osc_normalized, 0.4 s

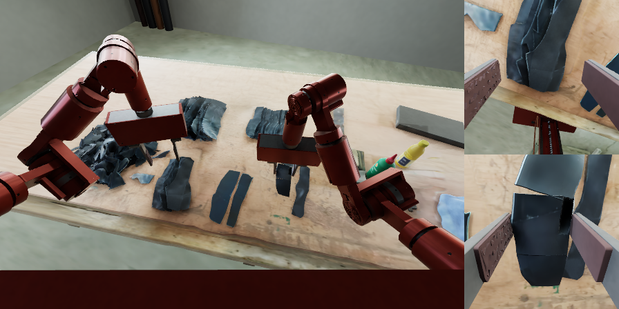R 475 -170 84, 17 -13 -98, -20 -97 10, 50. L 470 192 155, 0 0 -100, 21 -98 0, 70. Base. Head 0 52. Camera 113 -2 616, 63 0 -78, 0 -100 0

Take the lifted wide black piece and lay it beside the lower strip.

[-0.100, -0.027, -0.243, 0.024, 0.189, -0.067, 0.17, 0.000, 0.000, 0.000, 0.000, 0.000, 0.000, -0.50, 0.000, 0.000, 0.000, 0.000, 0.000]
